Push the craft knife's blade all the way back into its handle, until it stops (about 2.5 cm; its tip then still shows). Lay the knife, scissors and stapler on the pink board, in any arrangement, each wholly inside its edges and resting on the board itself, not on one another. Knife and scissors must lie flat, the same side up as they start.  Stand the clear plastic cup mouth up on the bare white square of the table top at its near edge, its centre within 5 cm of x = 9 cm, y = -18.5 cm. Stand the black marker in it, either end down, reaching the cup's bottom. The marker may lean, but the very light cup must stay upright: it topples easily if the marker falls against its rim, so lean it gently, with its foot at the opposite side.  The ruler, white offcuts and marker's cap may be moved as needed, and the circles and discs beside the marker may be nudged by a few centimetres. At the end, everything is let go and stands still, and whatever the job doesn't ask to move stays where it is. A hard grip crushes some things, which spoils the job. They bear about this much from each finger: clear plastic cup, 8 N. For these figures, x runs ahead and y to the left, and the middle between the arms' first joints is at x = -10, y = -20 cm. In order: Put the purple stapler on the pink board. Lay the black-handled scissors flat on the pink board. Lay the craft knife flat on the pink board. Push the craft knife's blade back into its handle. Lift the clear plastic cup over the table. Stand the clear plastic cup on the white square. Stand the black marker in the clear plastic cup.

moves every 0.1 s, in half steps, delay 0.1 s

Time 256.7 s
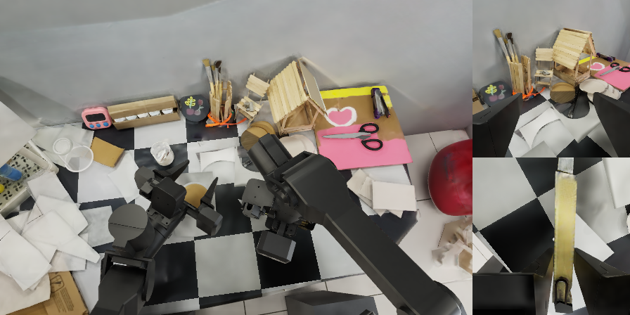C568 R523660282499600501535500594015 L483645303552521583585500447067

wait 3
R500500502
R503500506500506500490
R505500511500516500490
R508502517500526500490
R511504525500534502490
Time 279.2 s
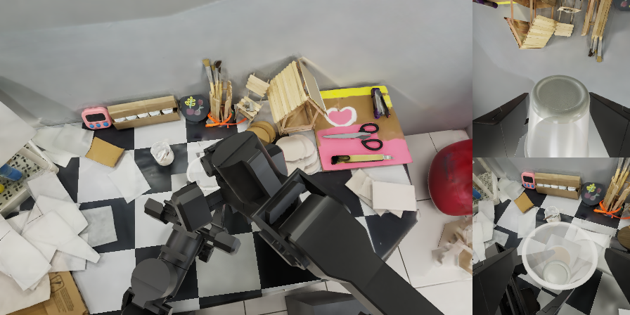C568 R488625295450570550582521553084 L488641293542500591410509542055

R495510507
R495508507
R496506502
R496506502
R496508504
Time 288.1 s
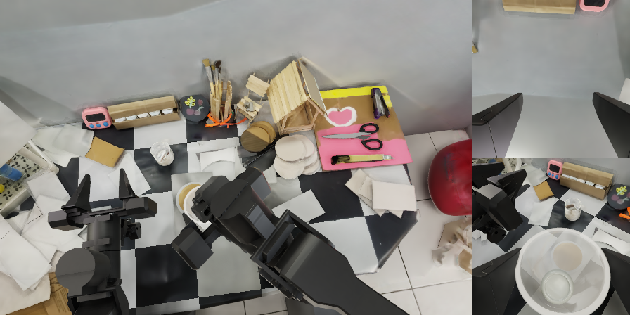C568 R482639284439564547567510573073 L434641301487500599401509487067

R512566446512484501500
R514564448512484501500
R518560451510486501500
R519556455508488501500
R518548462508490501500
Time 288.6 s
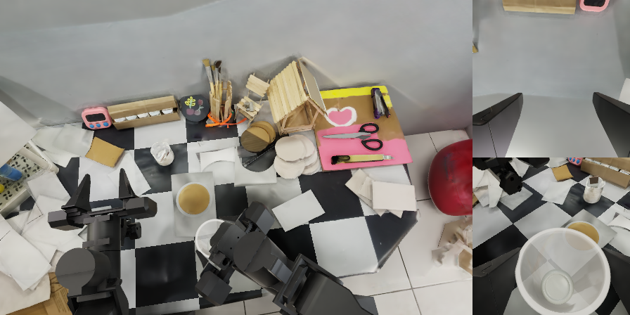C568 R486655271432559544556504583073 L434641301487500599401509487067

R517538470506492501500
R514526478506494501500
R507514487
R504506496
hold
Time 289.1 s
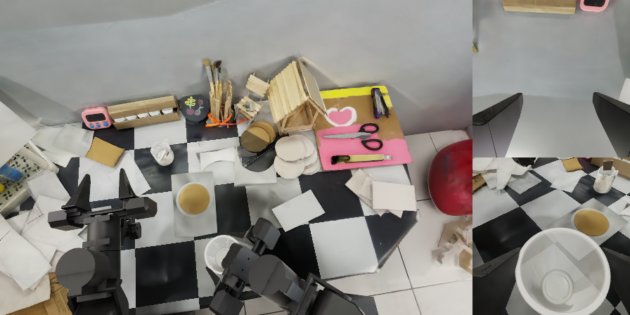C568 R489662265429556542551500586073 L434641301487500599401509487067

hold
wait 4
R500504500
R500510500
R500516500
R500518500
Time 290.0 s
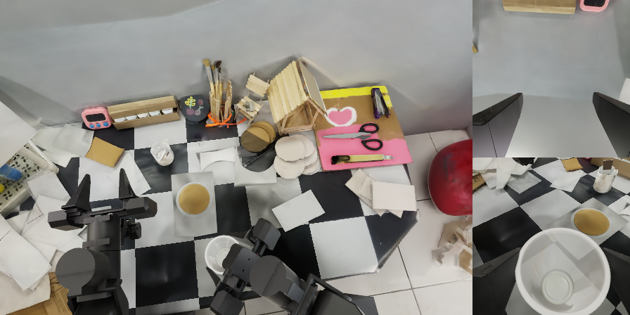C568 R489663265429556543551500586073 L434641301487500599401509487067

R500520502
R500520502
R498518500
R500514500
R500508500
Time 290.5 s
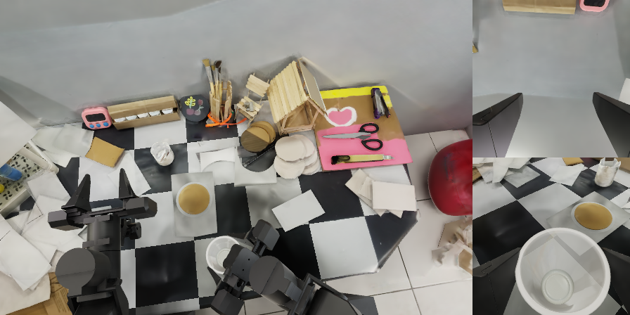C568 R489668265429556543552500586073 L434641301487500599401509487067

R500504500
R500502500500500498513
R500502500500500498513
R500500500500500500507
hold
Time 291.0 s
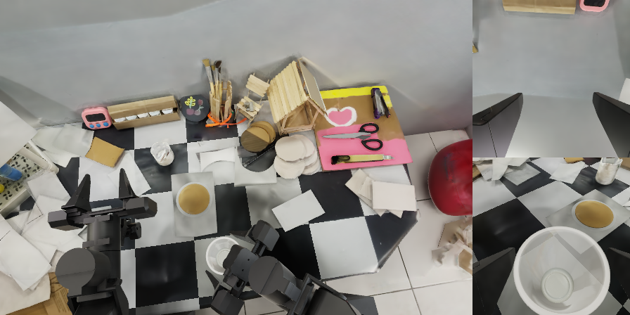C568 R490668265429556543552500586087 L434641301487500599401509487067

hold
hold
hold
R500488500
R500478500
R500464500
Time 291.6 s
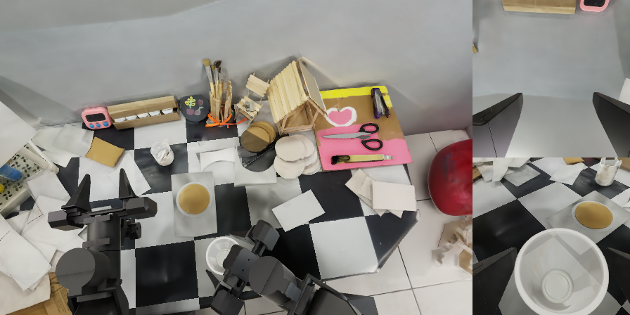C568 R490667265429556543552500586085 L434641301487500599401509487067

R502460500
R515448508501494494500
R528438519502490486500
R537436524502486482460
R539438526504486479460
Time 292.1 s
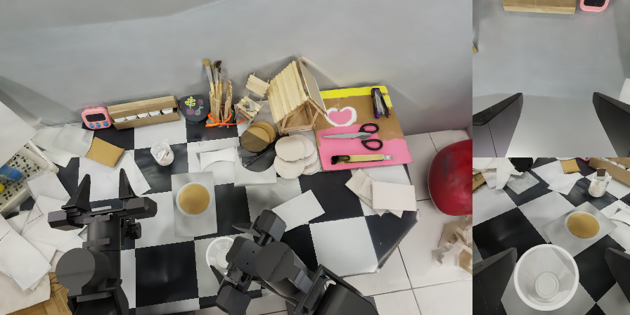C568 R493655268431560540548496588078 L434641301487500599401509487067

R524464517503492488460
R507488505502498496471
R500502498498500500492
hold
hold
